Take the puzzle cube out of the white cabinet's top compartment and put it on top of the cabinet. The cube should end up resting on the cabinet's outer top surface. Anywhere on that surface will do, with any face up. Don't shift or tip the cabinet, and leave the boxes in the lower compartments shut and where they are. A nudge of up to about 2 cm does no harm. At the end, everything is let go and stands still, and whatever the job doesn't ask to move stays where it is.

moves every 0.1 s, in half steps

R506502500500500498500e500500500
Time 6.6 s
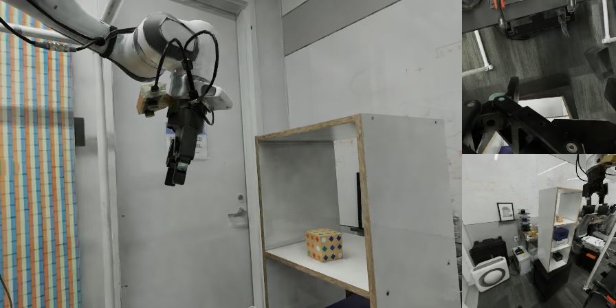C498 R470510384478596484461507592088e393431320

R522510499499504492500e502500504
R546520497497508484500e506500506
R579534493496514474500e509498513
R605544491494518464500e515498517
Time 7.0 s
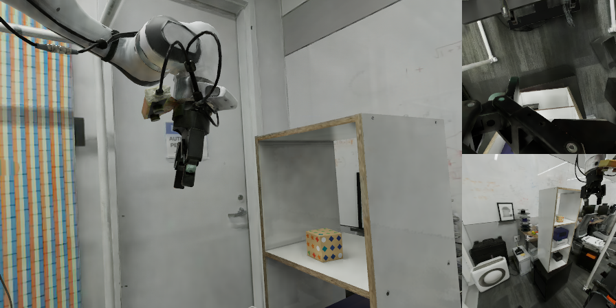C498 R477512384485598484465510593088e394431321

R625552488495520458500e517498521
R637554491495520452500e521498523
R643552495497518448500e522498525
R644548501500516444500e524500526
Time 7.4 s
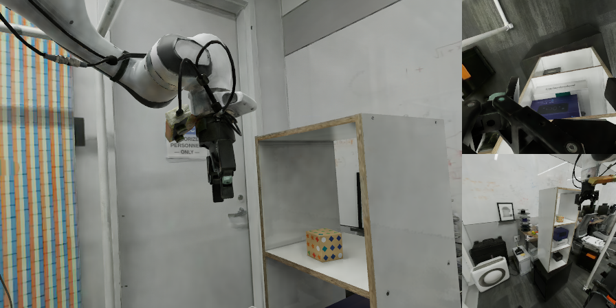C498 R497520383508598482476519595088e398430324

R640544507504512442500e525500524
R629542516510508444500e527500524
R614540527513504449500e527500522
R598538536517498453500e529502520
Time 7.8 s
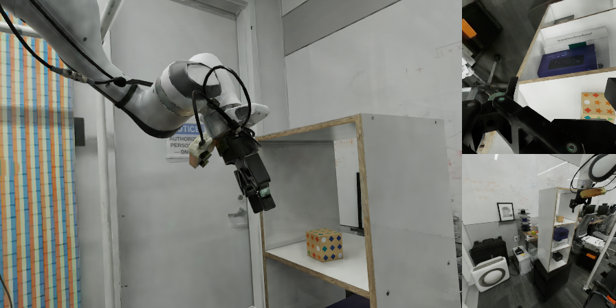C498 R517526386534593486485520597088e402430327

R579536545521494457500e529502518
R559534552524490463500e527502516
R539532555526488472500e525502514
R521530555527488478500e523502512
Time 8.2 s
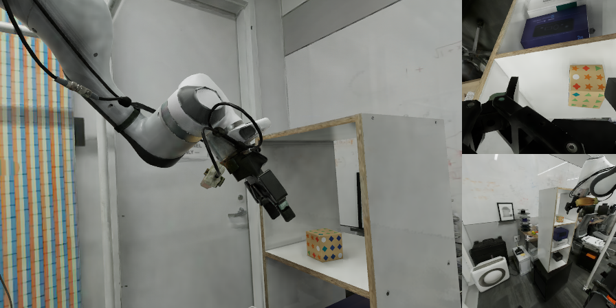C498 R527531394551586499482512598088e407431330

R509526553525488482500e521502509
R499522546523488487500e518502507
R494518536519490491500e514502505
R494510524514494495500e508502503
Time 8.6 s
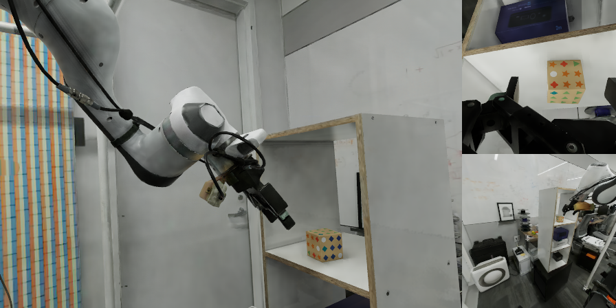C498 R527535401556582511477503597088e410431331

R497504512508496497500e502500502
R500500506506498496500
hold
hold
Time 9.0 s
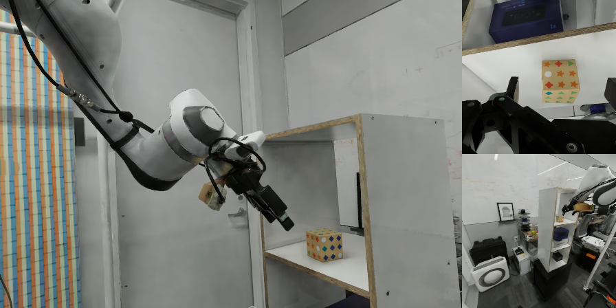C498 R527535402556581514475501597088e410431331

hold
hold
hold
hold
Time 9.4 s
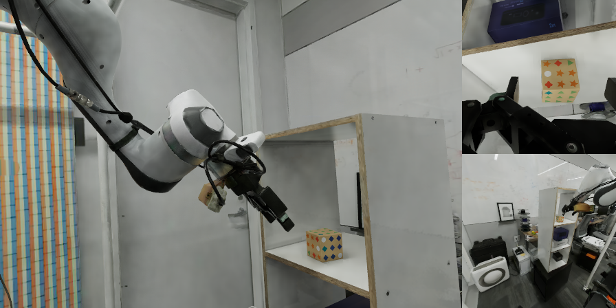C498 R527535402557581515475500597088e410431331

hold
hold
R525504514
R550508525500498500500
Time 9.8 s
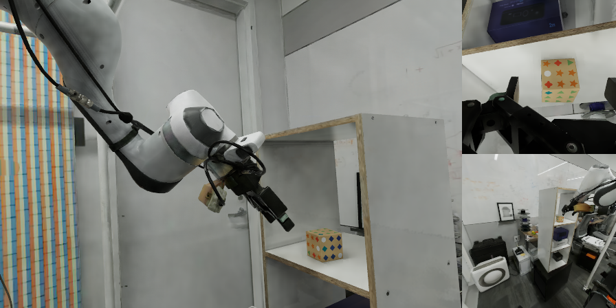C498 R527535402557581515475500597088e412432331

R566512534
R582526539500496500500
R589540544500494502500
R586544542502494502500
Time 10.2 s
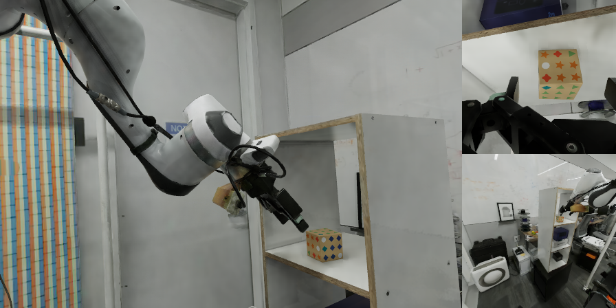C498 R536538406557581516473500596088e421434334

R580548537
R570544531
R560540526
R551532521
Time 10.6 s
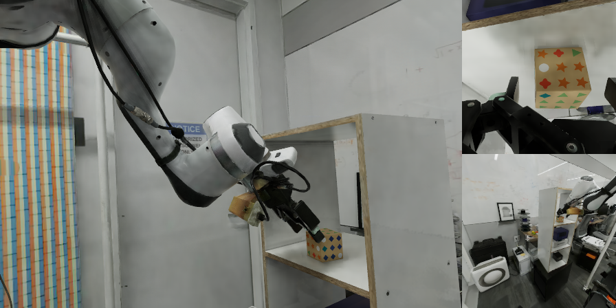C498 R544544409556581517472499596088e432437336

R543526519
R537520516
R531514514
R529514514
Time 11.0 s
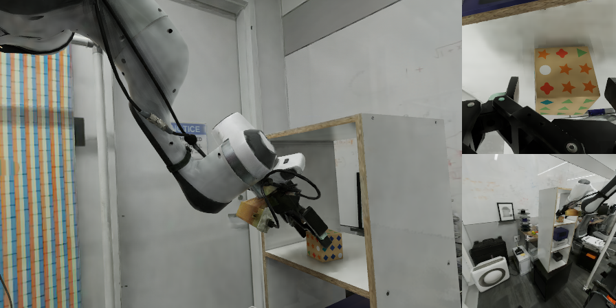C498 R548547410556581518472498596088e436440337

R527514514
R525516514
R521512511
R517510511
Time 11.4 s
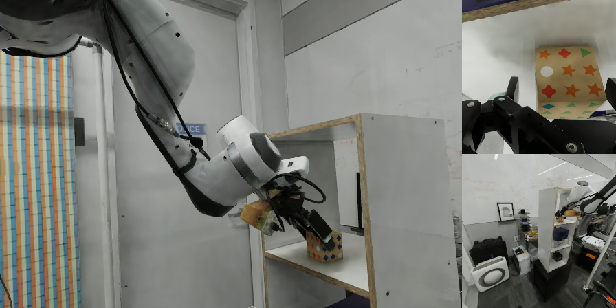C498 R550549411556581518472498596088e439441337

R515506511
R513504511498498498460
R513504511498498498460
R511502509498498498460
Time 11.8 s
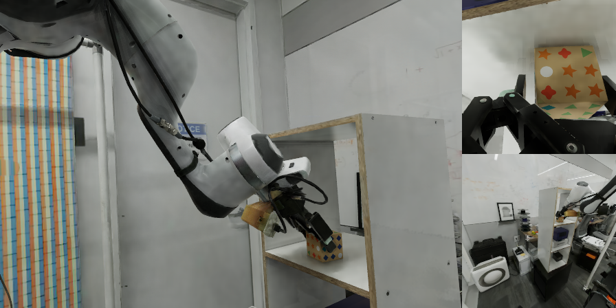C498 R550549411556581518471498596070e439441338

R511502509498500498460
R509502509498500498460
R510504507498500498460
R510502507498500500460
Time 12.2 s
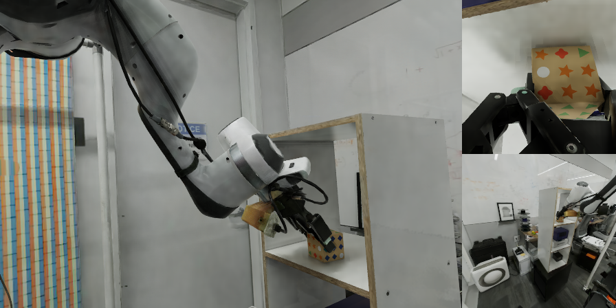C498 R551549411556581518471498596058e440442338

R510504507498500500460
R508504504
R504504502
hold
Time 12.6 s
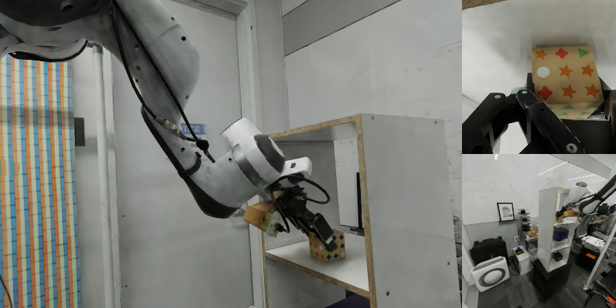C498 R552549412557580518471499596058e440442339

R498504498
R498504496
R498504496
R498504496
R498504496
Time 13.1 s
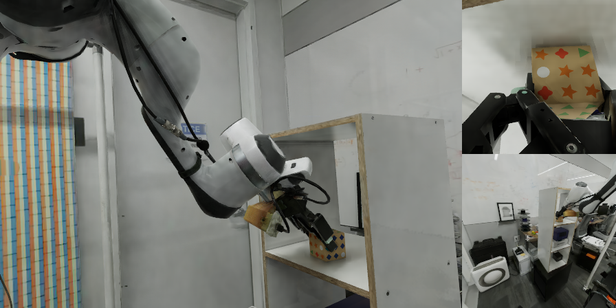C498 R552549412557580518472498596058e441442339

R498504496
R496502496
R496502496
R496502496
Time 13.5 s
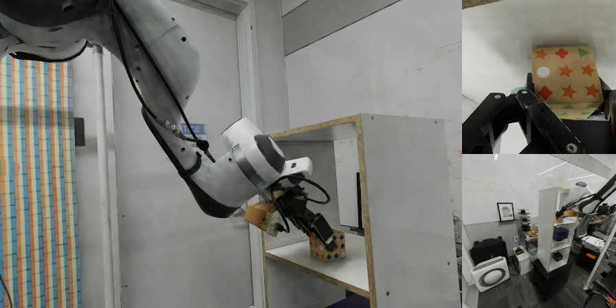C498 R552549412557580518472498596058e440442339

R489490491
R479480487
R454462471
R431444458
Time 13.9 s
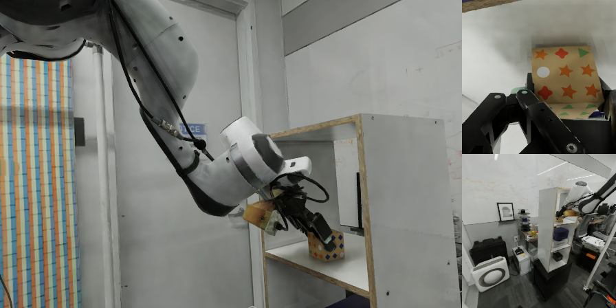C498 R550549412555581517471499596058e438441338

R413430446
R408420440
R406416438
R425432449502500494490
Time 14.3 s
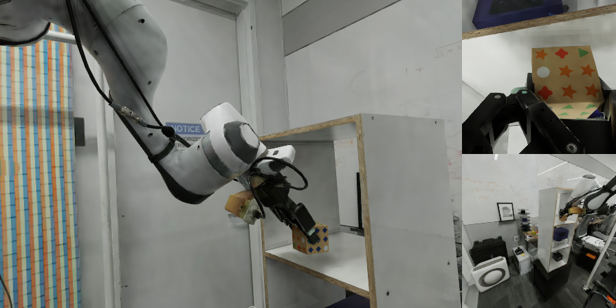C498 R539542406554582517471499596058e426435335

R415422445502500494490
R404408438502500494490
R400382438503500492490
R396358439503500492490
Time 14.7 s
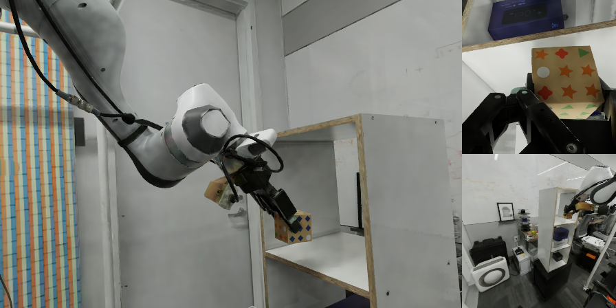C498 R528533399553583517471499596058e409431330

R421382453503500490490
R434372460503500490490
R446366465503500492490
R458346471502500494490
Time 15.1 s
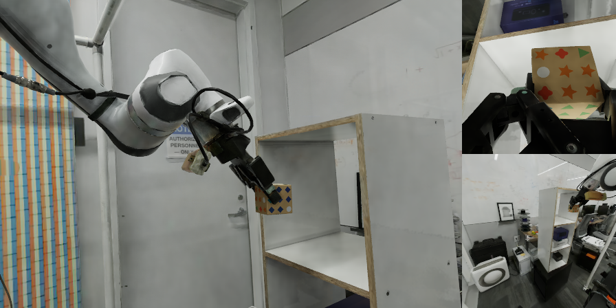C498 R519517393554583516472500596058e391431322

R467328478504500494490
R479318485504500492490
R491316491504500492490
R508320501504500494490
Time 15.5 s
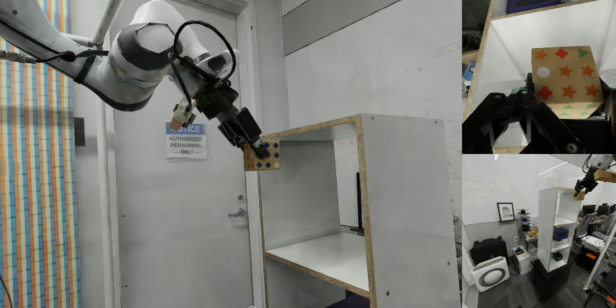C498 R515494391555582516471500596058e382433314

R523322510504500494490
R554338526504500494490
R580352539504500494490
R599392550
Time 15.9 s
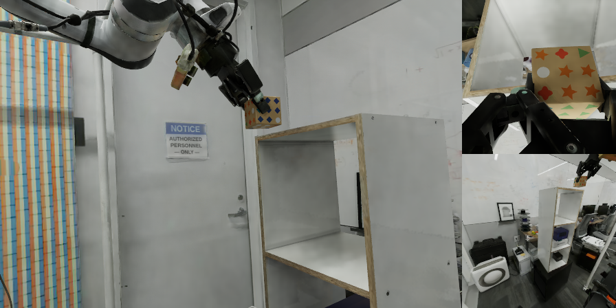C498 R518472394556581517471499596058e384433315

R610428559
R616454562
R591466546
R590474542
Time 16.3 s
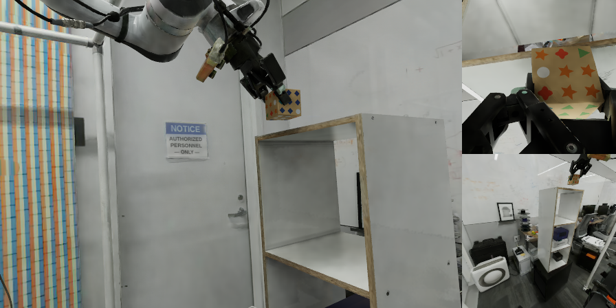C498 R531469402554582518470499595058e397431322

R590478540
R592478540502502494490
R582478533500502494490
R572488527501504492490
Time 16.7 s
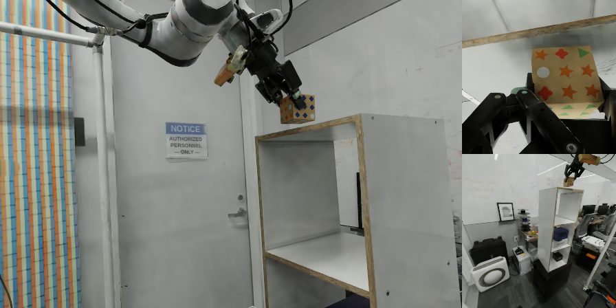C498 R540471408553583518470499595058e407431328

R561494518501504492490
R551496511503504492490
R546492507503504490490
R544486505503504488490
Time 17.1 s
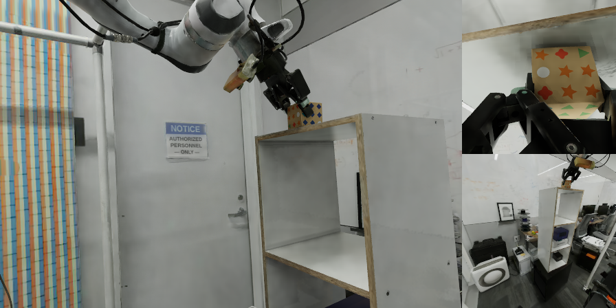C498 R544475410552584518470499595058e411431330

R538482502503504488490
R534488500503504488490
R532494498503504488490
R532500498503504488490
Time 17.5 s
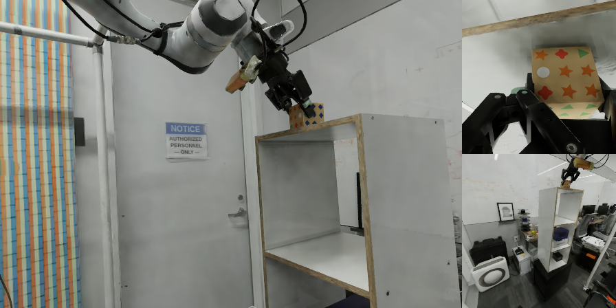C498 R545475411552583518469498595058e412432331

R530504496503504490490
R528508494501504490490
R526506494501506490490
R527506492501506490490
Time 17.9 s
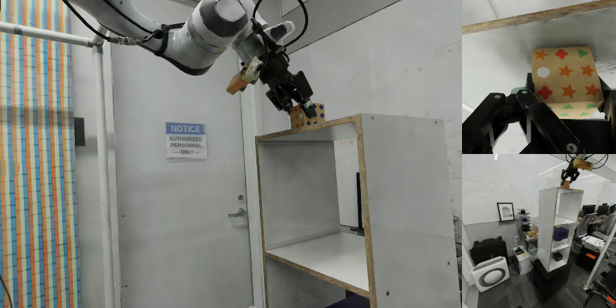C498 R546475411553583519469498595058e413432331

R527508492501506490490
R525508492501506492490
R525508492501506492490
R525508492501506492490
R525508492501506492490
R525508492501506492490
R525506492501506492530
R525506492501506492530
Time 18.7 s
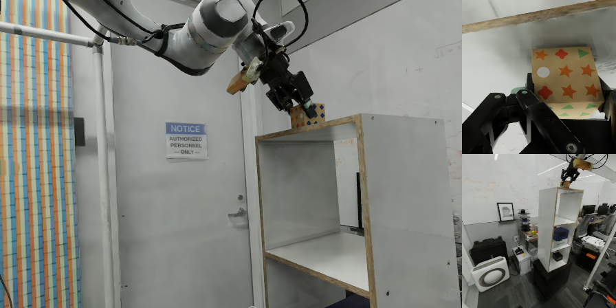C498 R546475412553583519469499595058e413432331

R525508492501506492530
R525500492503506490522
R520486493505506490513
R512480493504504492500
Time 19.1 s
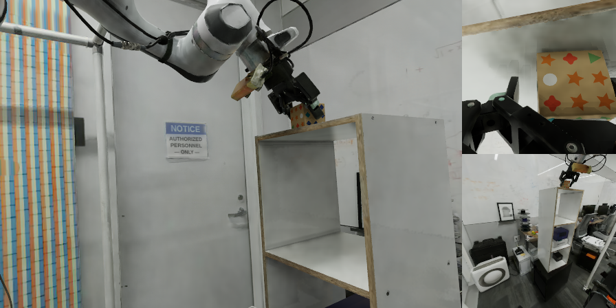C498 R549478411555582517470499596088e414432332

R502482494502502494500
R498486498
R494492498
R492496499
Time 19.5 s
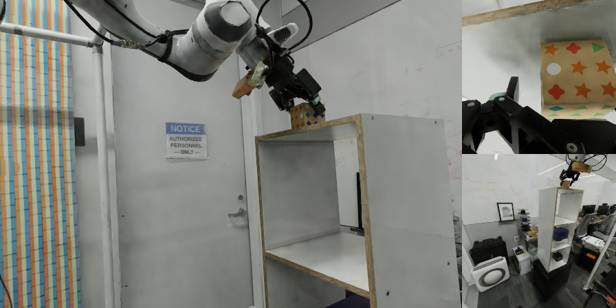C498 R550476411557580518471499596088e414432332

R494500500
R494502500
R496504500
R474486492
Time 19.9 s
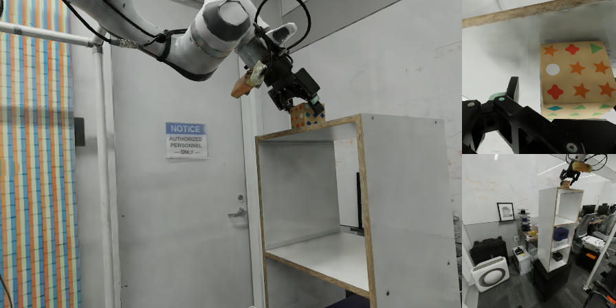C498 R549476410557580518471499596088e413432331

R451468485
R427448477
R410438470
R414448468
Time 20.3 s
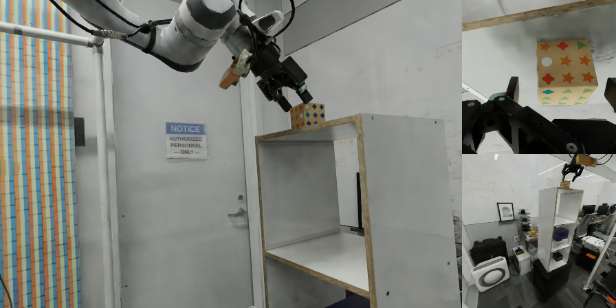C498 R541468409558579518471500596088e406431328

R424460473
R449482483500502506500
R471498490499500508500
R484508497499500508500
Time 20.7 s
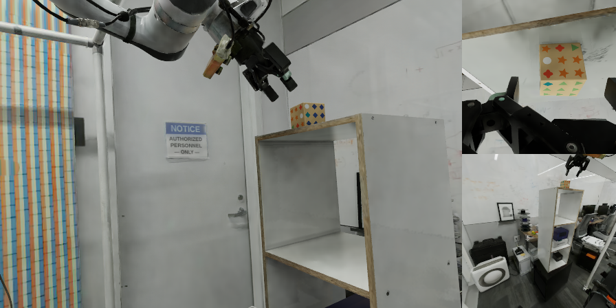C498 R534463405559579518471500596088e399430324

R492510501499500508500
R494508504499500508500
R494506504502500506500
R496502506
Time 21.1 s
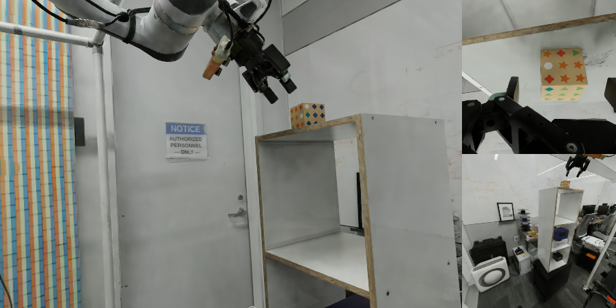C498 R533465405558580517472500596088e399430324

R498500506
R498498506
R500498504
R502496502
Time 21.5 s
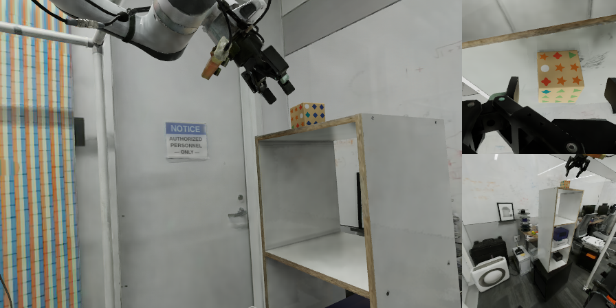C498 R533465406557580518472499596088e399430324

R504496500
R504498500
R504500500
R504502502
R504502502
hold
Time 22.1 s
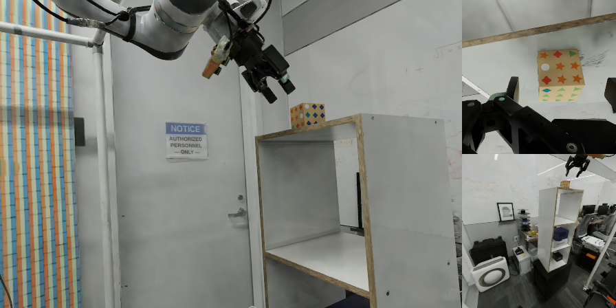C498 R533464406557580518472499596088e400430324

hold
hold
hold
hold
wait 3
